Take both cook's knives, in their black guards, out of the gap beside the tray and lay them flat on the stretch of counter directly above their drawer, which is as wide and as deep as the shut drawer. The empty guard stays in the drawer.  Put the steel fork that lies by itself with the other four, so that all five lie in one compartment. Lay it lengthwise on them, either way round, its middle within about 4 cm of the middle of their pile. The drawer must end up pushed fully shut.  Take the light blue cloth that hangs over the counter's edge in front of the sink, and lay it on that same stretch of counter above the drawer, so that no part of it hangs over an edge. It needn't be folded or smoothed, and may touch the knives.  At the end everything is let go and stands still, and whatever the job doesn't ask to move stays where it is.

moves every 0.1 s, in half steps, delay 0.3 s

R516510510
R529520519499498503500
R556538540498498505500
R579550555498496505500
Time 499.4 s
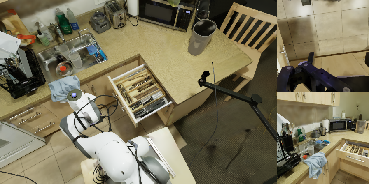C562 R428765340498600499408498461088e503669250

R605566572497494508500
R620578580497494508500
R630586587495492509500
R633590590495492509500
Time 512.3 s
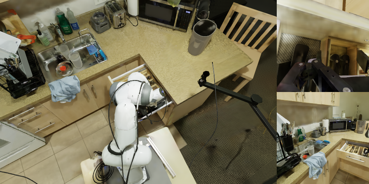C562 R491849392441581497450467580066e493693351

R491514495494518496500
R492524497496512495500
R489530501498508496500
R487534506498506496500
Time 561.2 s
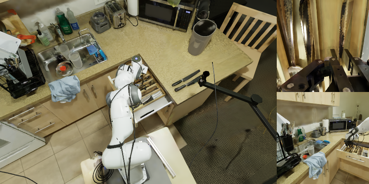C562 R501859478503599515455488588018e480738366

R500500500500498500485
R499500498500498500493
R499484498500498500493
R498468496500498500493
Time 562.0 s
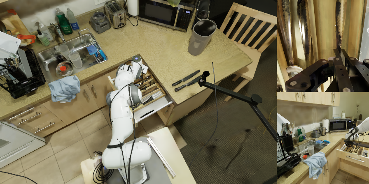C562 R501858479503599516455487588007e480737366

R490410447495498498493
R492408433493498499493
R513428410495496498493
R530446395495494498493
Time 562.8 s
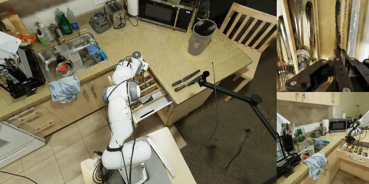C562 R502841474502598517454485587007e478718363

R539496395496494502493
R533506411497494504493
R524510433
R517512452
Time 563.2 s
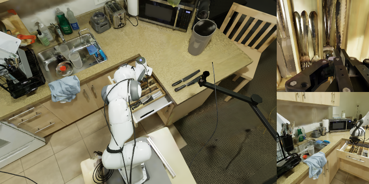C562 R511842459503599516451488587007e480709360

R509504467
R504500476
R500496480
R499494483
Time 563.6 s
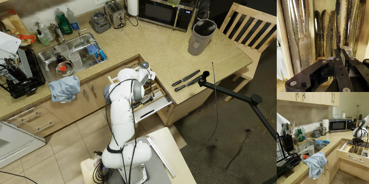C562 R515845453502599515451488586007e483707359

R499492483
R499492483
R499492483
R499492483
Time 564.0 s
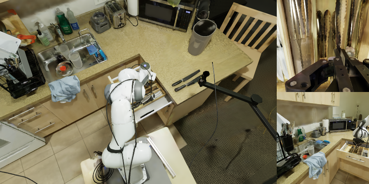C562 R516846452502599515450488586007e484707359

R499490483
R498490487
R497490493
R498492496
hold
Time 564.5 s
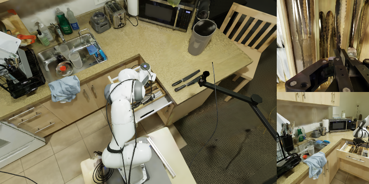C562 R516846451502599515450488586007e484707359

hold
hold
R501504502
R501504502
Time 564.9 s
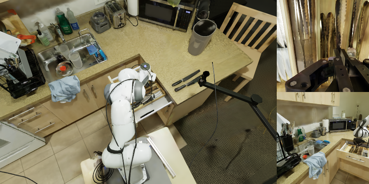C562 R515844450501599515450487586007e484705358

R501504502
R501504502
R501504502
R501504502
R501504502
R501504502
R501504502
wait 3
R500500504
R500500504
R500500504
R503514505
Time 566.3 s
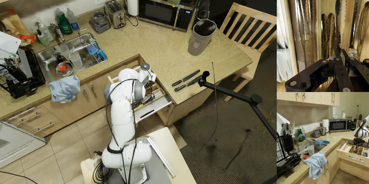C562 R515845450501599515450488586007e484705358

R505528506
R508542507
R509548509
R509542509
R506534508
R502526508
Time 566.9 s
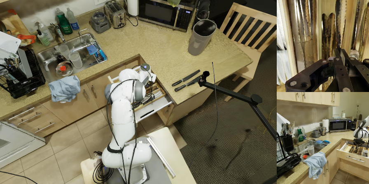C562 R516848450501599515450488586007e484707359

R500520509
R499516507
R501514506
R503510505
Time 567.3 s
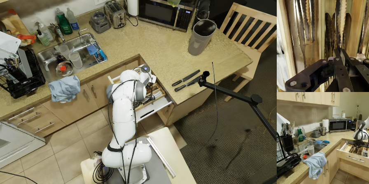C562 R516854450501599515450488586007e485712361

R502506504
R502502504502500499514
R500498504502500499509
R499498503502500499508
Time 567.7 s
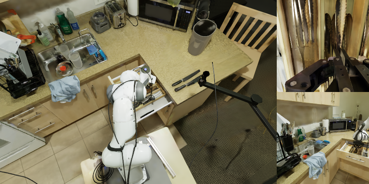C562 R516856450501599515450488586007e486713362

hold
hold
hold
hold
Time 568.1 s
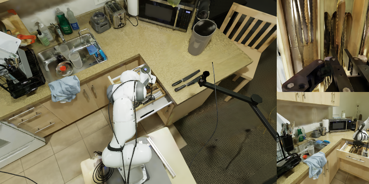C562 R517856451502599515450488586015e486714362

hold
R499478498
R498456496
R495430494
R492408488
R479400470494500501500
R464400453489500501500
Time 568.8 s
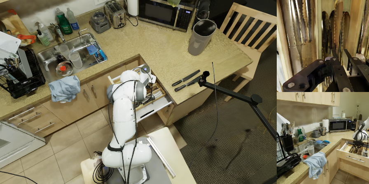C562 R516853453502599517450486585015e485711361

R435408424483500501500
R411418401479502501500
R387422379474502501500
R372422366473504499500
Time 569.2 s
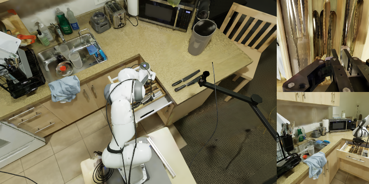C562 R513842453501598518449485585015e483704357

R368428361475504499500
R368434361478504500500
R371450364482504500500
R376462369488506499500
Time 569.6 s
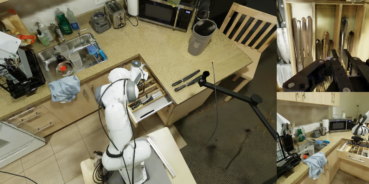C562 R493832440500600507448494585015e473692348

R378474374490506498500
R380480382494506496500
R387492392497504495500
R393502400498504496500
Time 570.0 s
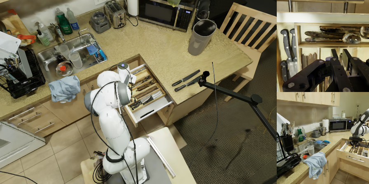C562 R470828424498600501448498585015e465683338

R423530421
R450556442
R484578466499506498500
R505598482499508498500
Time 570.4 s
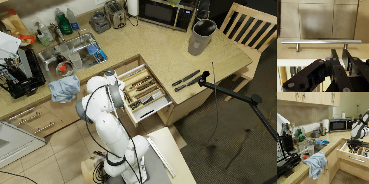C562 R452829412499600500447499585015e459680332

R515604495499506498500
R518602505
R519578513
R518556520
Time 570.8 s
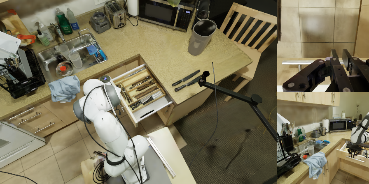C562 R448841405500600500449500586015e455686335

R516532519
R511518519
R506508513
R502502508
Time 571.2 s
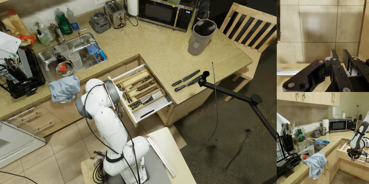C562 R451852406501600500449500586015e454693342

hold
hold
hold
hold
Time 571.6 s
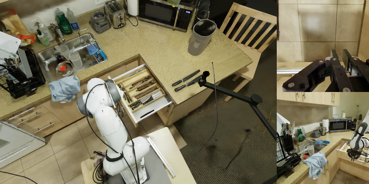C562 R452853408500600500449500586015e455694344

hold
hold
hold
hold
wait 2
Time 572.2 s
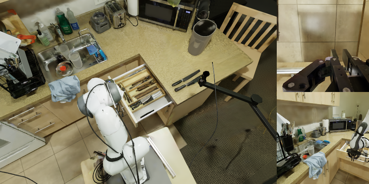C562 R452853408500600500449500586015e455694344

R508500503
R517500508
R526500512
R529500515
R538500520
R550500527
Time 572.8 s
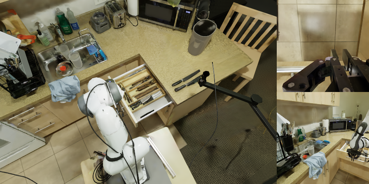C562 R453853409500600500449500586015e456694344

R573500541500500496500
R593500551502500495500
R609500561503500492500
R622500571505500491500
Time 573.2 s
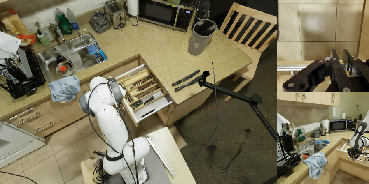C562 R456853410499600499449500586015e458695346

R630500573505500491500
R633500574504500489500
R633500574504500489500
R631500575504500489500
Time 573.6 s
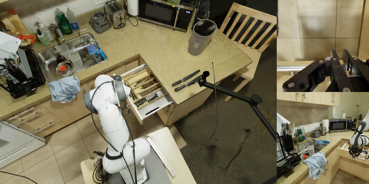C562 R466853416499600499450500586015e462696349

R630500573504498489500
R627500572504498489500
R627500572506498488500
R627500572506498488500
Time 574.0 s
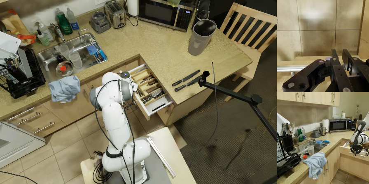C562 R482853426500600501450500587015e469700353

R626500571503498488500
R625498571503498488500
R620498567507500481500
R615498565510500475500
